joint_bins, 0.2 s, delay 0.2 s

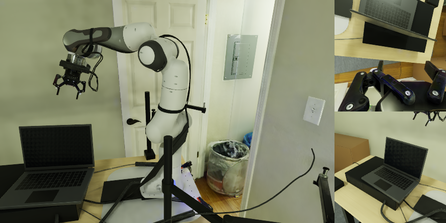R joints 127 -7 17 -107 25 105 37, 251 500 352, -24 30 -92, -15 93 34, 83. Camera -817 159 643, 92 -16 -35, -17 -98 0

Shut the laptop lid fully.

129 128 136 119 113 135 150 255
